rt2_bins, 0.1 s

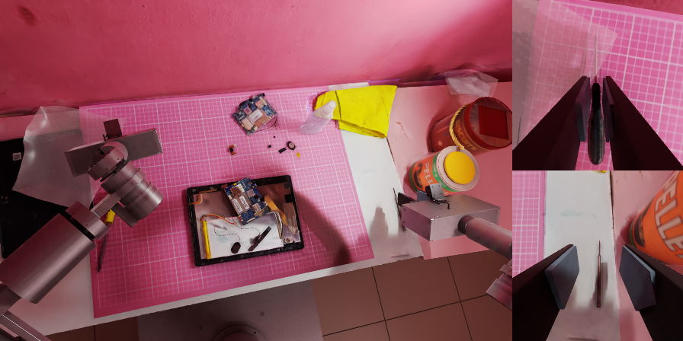R 354 -415 61, 47 -1 -88, -1 -100 0, 41. L 575 200 23, 41 7 -91, 16 -99 -1, 11. Camera 317 78 743, 21 -21 -95, -18 -97 17

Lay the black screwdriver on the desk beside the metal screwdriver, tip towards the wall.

0 128 128 128 128 128 128 128 128 124 128 128 128 128 255
